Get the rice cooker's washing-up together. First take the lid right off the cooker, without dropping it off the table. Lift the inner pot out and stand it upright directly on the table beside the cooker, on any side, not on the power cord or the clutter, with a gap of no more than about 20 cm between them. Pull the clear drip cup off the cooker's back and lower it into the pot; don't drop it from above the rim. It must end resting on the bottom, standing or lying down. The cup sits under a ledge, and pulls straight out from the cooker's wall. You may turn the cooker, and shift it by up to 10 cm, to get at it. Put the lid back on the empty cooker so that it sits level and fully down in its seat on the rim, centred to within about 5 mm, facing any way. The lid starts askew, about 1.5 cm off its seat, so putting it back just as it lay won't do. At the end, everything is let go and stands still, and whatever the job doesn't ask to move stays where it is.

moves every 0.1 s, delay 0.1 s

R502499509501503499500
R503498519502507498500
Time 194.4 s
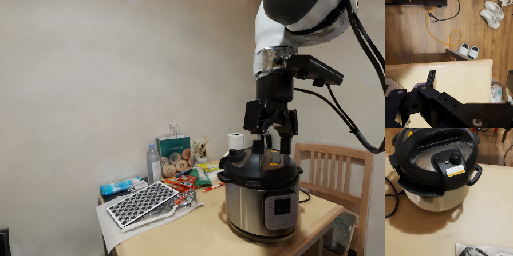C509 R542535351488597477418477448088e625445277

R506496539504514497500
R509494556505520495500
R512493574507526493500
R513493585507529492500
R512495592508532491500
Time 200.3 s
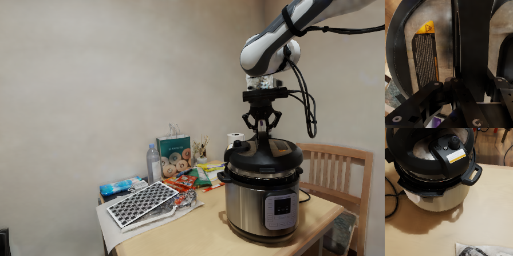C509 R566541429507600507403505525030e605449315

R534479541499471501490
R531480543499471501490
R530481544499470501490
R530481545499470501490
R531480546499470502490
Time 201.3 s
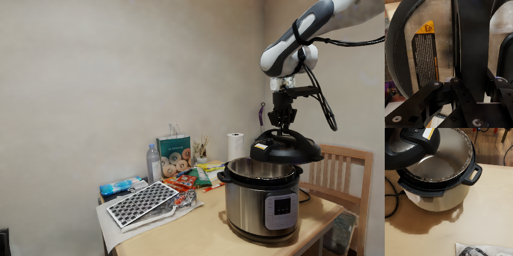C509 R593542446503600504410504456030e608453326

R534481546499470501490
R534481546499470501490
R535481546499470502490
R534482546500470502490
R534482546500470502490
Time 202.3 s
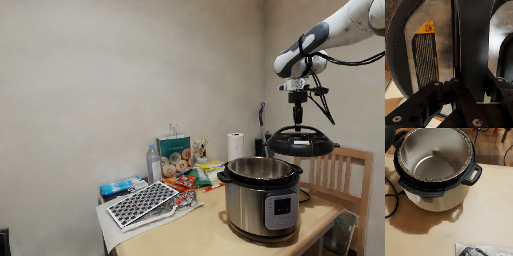C509 R618543465502600500462500408030e614466345

R523518534501480502490
R517527529501485501490
R511517524502489501490
R507517523503493501490
R505518521504495501490
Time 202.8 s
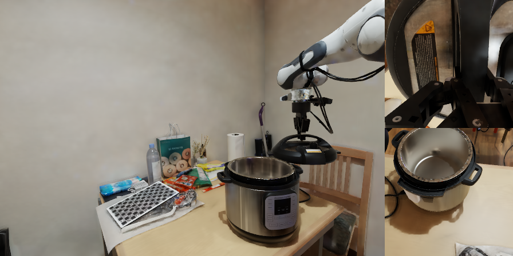C509 R625556470501600496481496402030e617474353

R506524519504496501490
R506518517504497501490
R507523514504498501490
R507526513504498501490
R507530512504498501490
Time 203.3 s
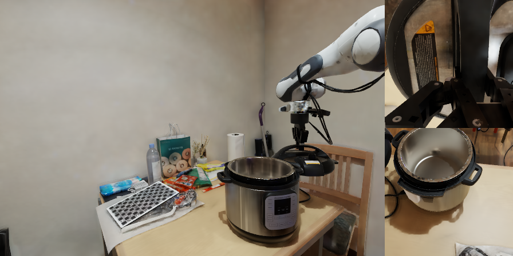C509 R625570472501600496482497402030e617479357

R506522512504498501490
R506524512504498501490
R506525512504498501490
R506529513504498501490
R506522513503498501490
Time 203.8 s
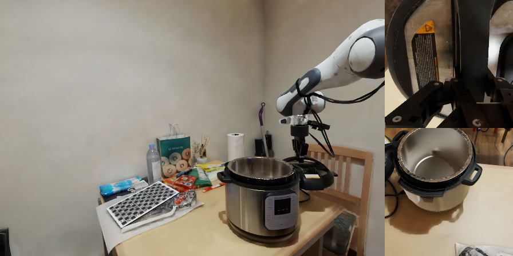C509 R625585472502600497482497402030e617483359

R504525513503498502490
R503526514504498502490
R502524514504498502490
R500525513504498502490
R498522513503498501490
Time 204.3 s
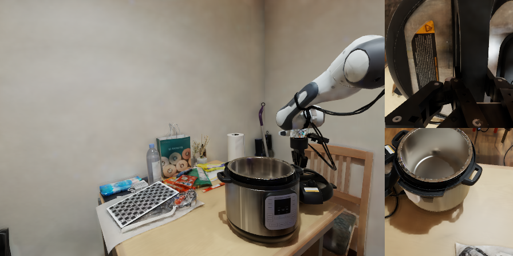C509 R624598471501600497483497402030e617488362

R497518513503498501490
R499508514503499501490
R500505514503499501490
R498506514503499501490
R497508514503499501490
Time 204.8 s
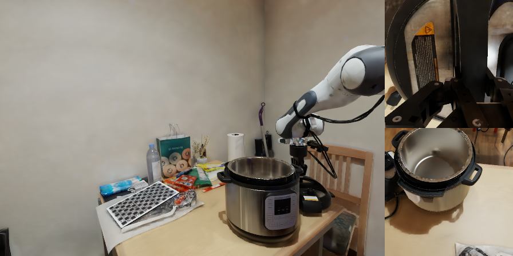C509 R624606471501600497483497402030e617491363

R496509514503499501490
R495510514503499501490
R493510514503498502490
R493510514503498502490
R493513514503498502490
